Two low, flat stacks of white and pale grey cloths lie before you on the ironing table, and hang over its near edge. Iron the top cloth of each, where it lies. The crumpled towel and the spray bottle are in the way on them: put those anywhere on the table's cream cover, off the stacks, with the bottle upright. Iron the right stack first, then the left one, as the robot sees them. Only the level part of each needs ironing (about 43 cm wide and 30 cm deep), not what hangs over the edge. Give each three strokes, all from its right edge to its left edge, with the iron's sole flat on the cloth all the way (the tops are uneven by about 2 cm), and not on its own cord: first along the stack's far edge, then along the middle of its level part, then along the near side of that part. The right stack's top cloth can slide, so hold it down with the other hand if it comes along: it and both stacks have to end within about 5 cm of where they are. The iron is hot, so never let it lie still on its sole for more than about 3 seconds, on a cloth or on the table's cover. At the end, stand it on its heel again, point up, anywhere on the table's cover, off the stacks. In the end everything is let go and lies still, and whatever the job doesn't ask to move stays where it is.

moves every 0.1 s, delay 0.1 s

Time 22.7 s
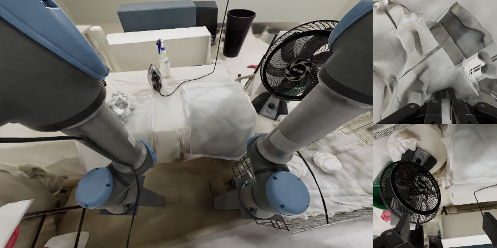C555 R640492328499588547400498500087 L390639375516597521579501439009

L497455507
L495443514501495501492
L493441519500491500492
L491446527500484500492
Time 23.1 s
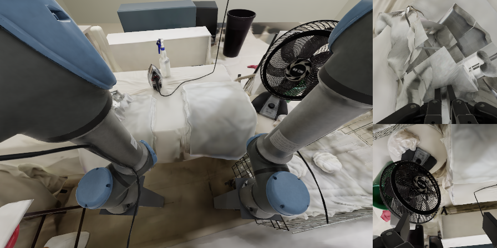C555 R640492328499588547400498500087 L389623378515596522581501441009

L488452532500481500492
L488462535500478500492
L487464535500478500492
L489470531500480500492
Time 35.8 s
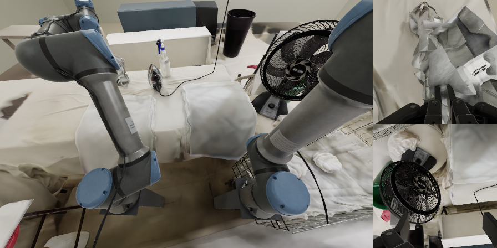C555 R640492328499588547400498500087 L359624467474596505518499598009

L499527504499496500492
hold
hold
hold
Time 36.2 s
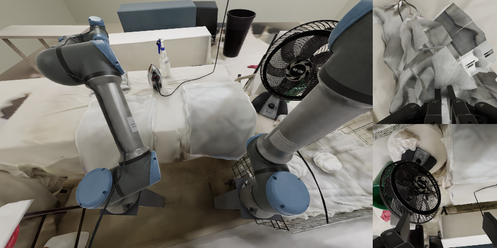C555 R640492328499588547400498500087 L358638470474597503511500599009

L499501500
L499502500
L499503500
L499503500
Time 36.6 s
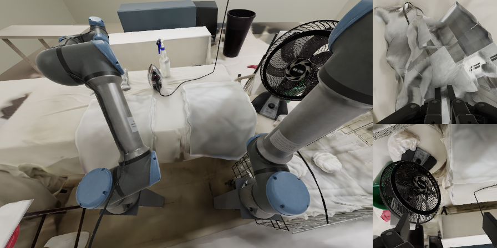C555 R640492328499588547400498500087 L358639470474596503511500599009

L499503500
L500504500
L500504500
L500504500
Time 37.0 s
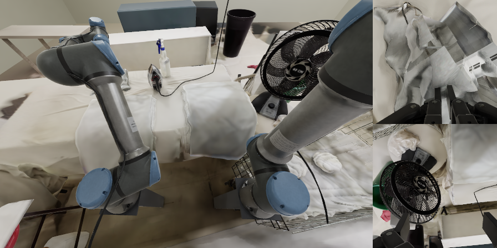C555 R640492328499588547400498500087 L358639470474596503511500599009

L500504500
L500504500
L499504500
L499504501
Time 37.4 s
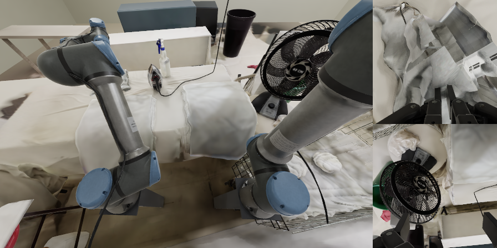C555 R640492328499588547400498500087 L358640471474596503511500599009

L500504501
L499503501
L500503500
L500503500
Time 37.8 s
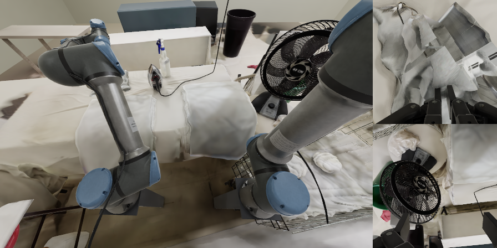C555 R640492328499588547400498500087 L358641471474596503511500599009

L500503500
L500503500
L499503501
L499504501
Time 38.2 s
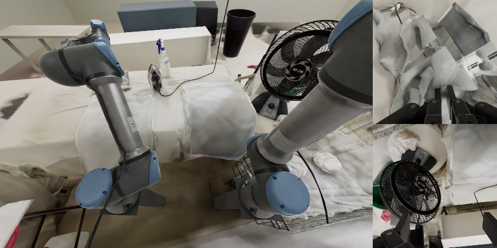C555 R640492328499588547400498500087 L358642471474596503511500599009

L500504501
L500503500
L500503500
L500503500
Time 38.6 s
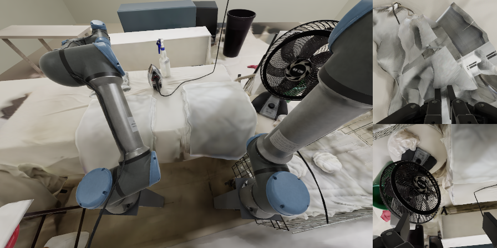C555 R640492328499588547400498500087 L357643471474596503511500599009

L500504500
L500504500
L500504500
L500504500
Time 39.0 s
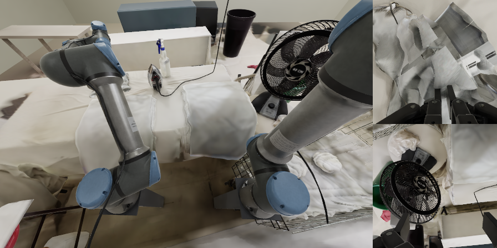C555 R640492328499588547400498500087 L357644472474596503511500599009

L500504500
L500504501
L499504501
L499503501
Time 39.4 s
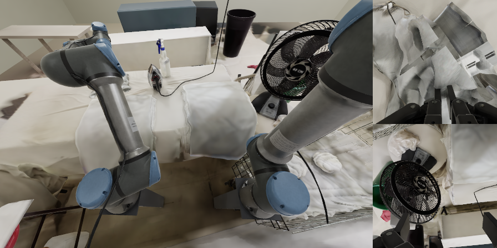C555 R640492328499588547400498500087 L357645472474596503511500599009

L500502500
L500502500
L500503501
L500504501
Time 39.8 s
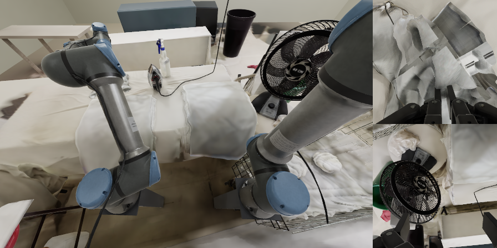C555 R640492328499588547400498500087 L357646472474596503511500599009

L500504501
L500503501
L500503501
L500503501
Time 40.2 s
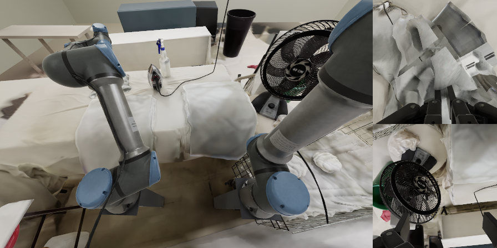C555 R640492328499588547400498500087 L357647472474596502511500599009

L500503501
L500503501
L500503501
L500503501
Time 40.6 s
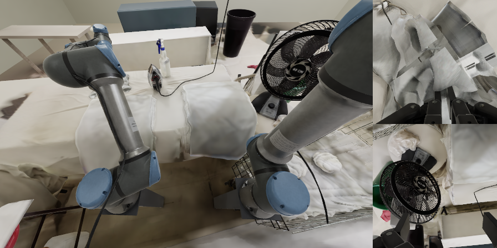C555 R640492328499588547400498500087 L357648473474596502511500599009

L500503501
L500503501
L500503501
L500503500
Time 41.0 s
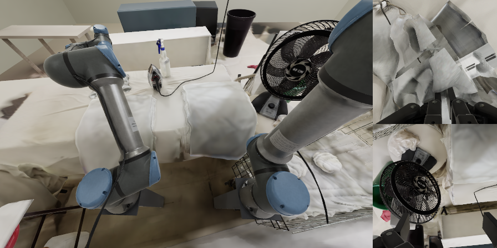C555 R640492328499588547400498500087 L357648473474596502511500599009

L500502500
hold
hold
hold
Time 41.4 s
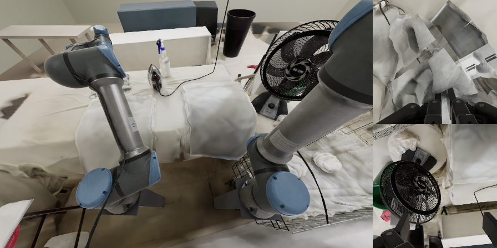C555 R640492328499588547400498500087 L357649473474596503511500599009

hold
L500501500500500499540
L500501500500500499540
L500501500500501499540
L499500500500500500540
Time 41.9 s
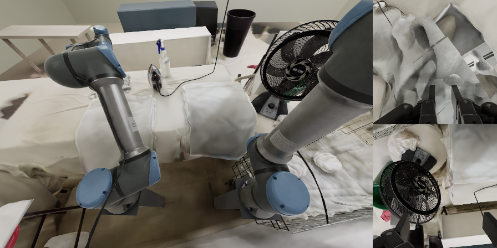C555 R640492328499588547400498500087 L357649473475597503511500599027

L499499500500500500540
L500499500500500500540
L500500500500500500532
L500500500500500500520
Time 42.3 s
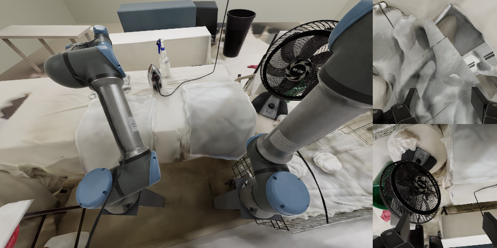C555 R640492328499588547400498500087 L357649473475597503511500599073

L500500500500500500509
hold
hold
hold
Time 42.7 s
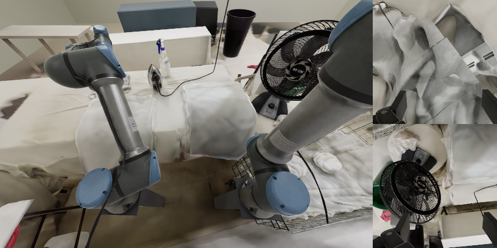C555 R640492328499588547400498500087 L357649473475597503511500599088

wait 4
L500490500
L500480500
L512466486504506504500
L524458473507512509500
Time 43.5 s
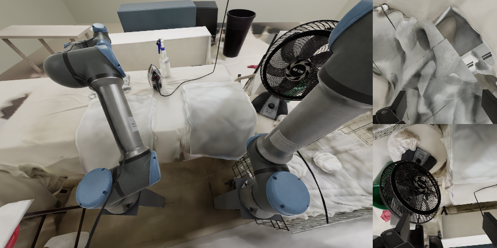C555 R640492328499588547400498500087 L357646473474597503512500599088

L535454462509516512500
L535454464509516512500
L535455463509516512500
L535455463509517512500
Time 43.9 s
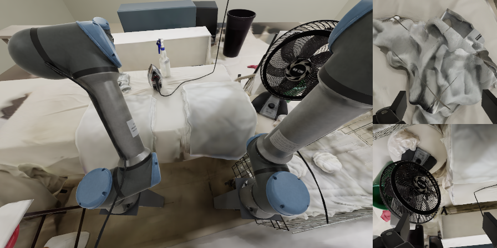C555 R640492328499588547400498500087 L368630460464591519530493595088

L535455464509517512500
L535456464509517512500
L535456463509516512500
L535455463509516512500
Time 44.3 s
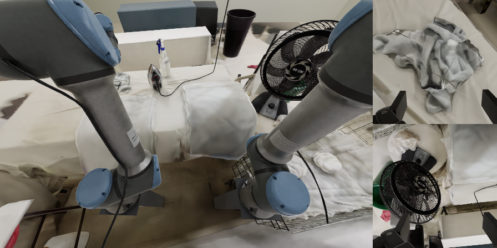C555 R640492328499588547400498500087 L380615447456582537551488585088

L535455463509516512500
L536455463509517512500
L536456463509516512500
L536456463509516512500
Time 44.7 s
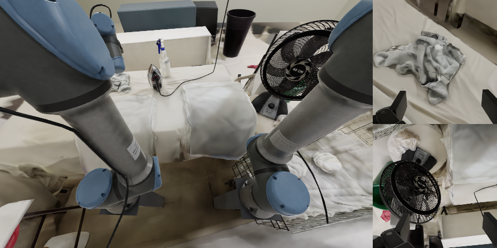C555 R640492328499588547400498500087 L392599433454570555569488572088

L523472477506510508500
L511487490503505504500
hold
hold
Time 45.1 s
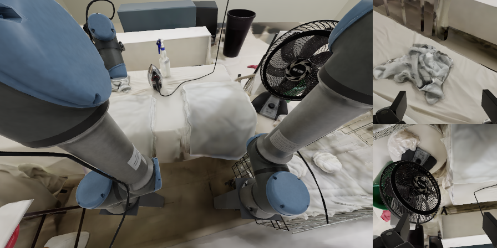C555 R640492328499588547400498500087 L400589426455562565577490563088

hold
hold
L505504501
L517512506500503502500
L535525511502505504500
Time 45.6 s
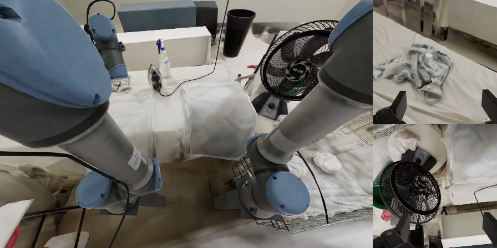C555 R640492328499588547400498500087 L401590426455561565577490562088

L554536513503508506500
L568545510504509507500
L578549504505511508500
L583551495505511509500
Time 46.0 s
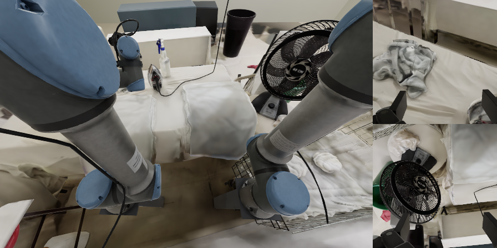C555 R640492328499588547400498500087 L420603430458555572584494554088

L582549485506510508500
L575543478506509507500
L563536475506508505500
L548527477504507504500
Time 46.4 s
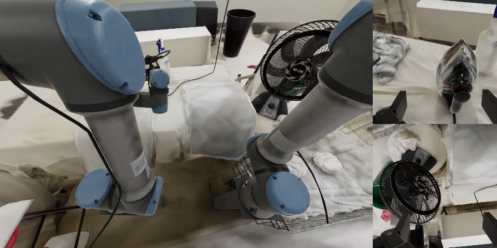C555 R640492328499588547400498500087 L449620424462546581590499543088

L530517483502504502500
L513508492
L503502498
hold
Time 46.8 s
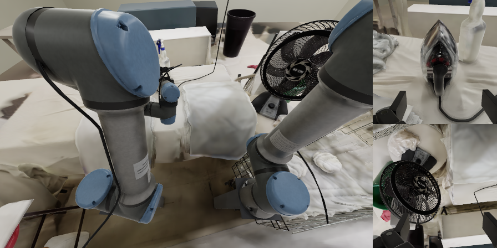C555 R640492328499588547400498500087 L459626419465543583592500539088

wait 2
L498505510
L491519533
L480538561
L469553575
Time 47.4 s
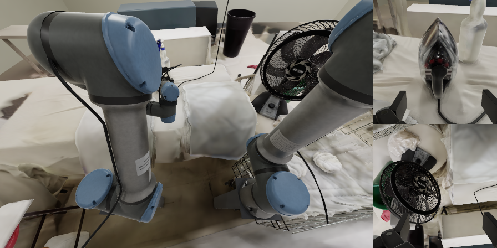C555 R640492328499588547400498500087 L458630426465543584592500539088

L466556570
L473543548
L486521522
L496505505
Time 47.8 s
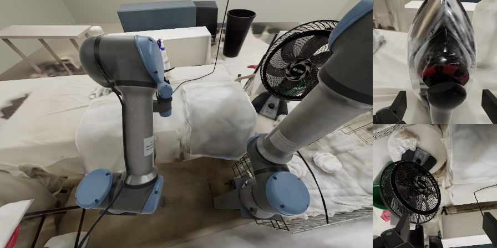C555 R640492328499588547400498500087 L447647448465543583592500539088

hold
hold
hold
L500500500500501500460
L500500500500501500460
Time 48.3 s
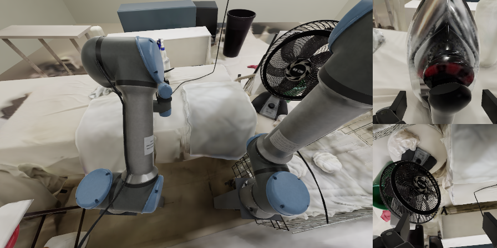C555 R640492328499588547400498500087 L447648448465543583592500538087

L500499500500500500460
L500499500501500500460
L500499501500500500460
L501500501500500500460
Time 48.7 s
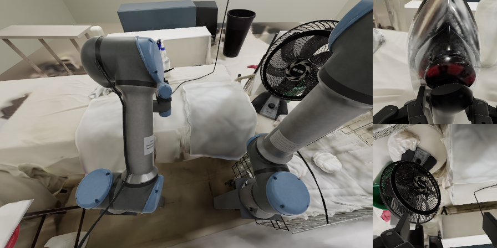C555 R640492328499588547400498500087 L447648448465542584592500538038

L499502500499500500470
L500502499500500500469
L500502499500500500469
L500502500
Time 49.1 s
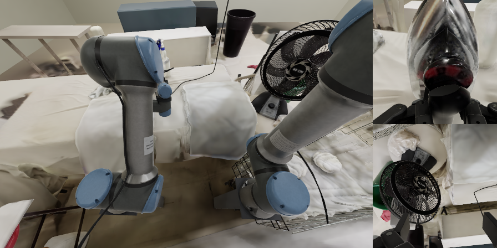C555 R640492328499588547400498500087 L447647448466542584592500538031

L500502500
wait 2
L500496500
L500490499
L501473498498499499490
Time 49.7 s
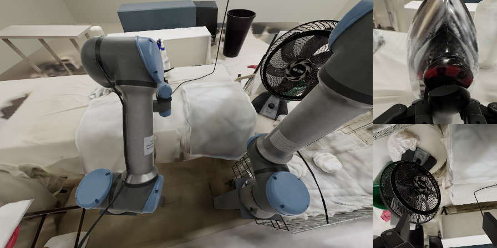C555 R640492328499588547400498500087 L447647448465543584592500538031

L502458497497498498490
L506447494493494495490
L509446491490491493490
L511446489487489491490
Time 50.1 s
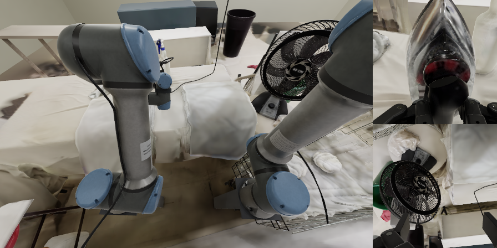C555 R640492328499588547400498500087 L448635446463550578590500543031

L510447489487490491490
L511449489487490491490
L511449490487489491490
L510455491489490492490
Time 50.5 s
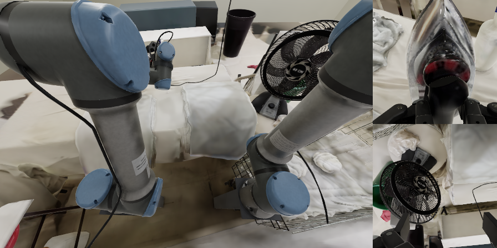C555 R640492328499588547400498500087 L452618442460568562584499555031

L508461493491492494490
L505478496495496497490
L503487500
L501496501
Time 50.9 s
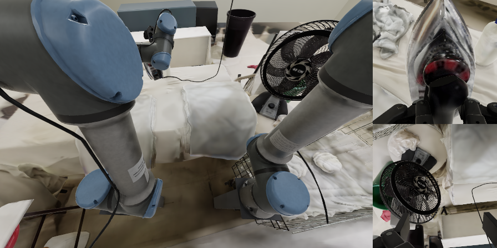C555 R640492328499588547400498500087 L454608439460577550579501562031

L501495502
L500495501
L500495501
L500496501
L500498501
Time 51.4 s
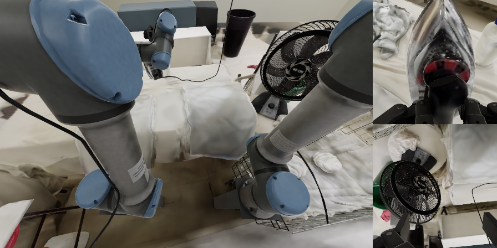C555 R640492328499588547400498500087 L454607439460577550578501562031

hold
hold
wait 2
L502499501501500499490
L507500505501499497490
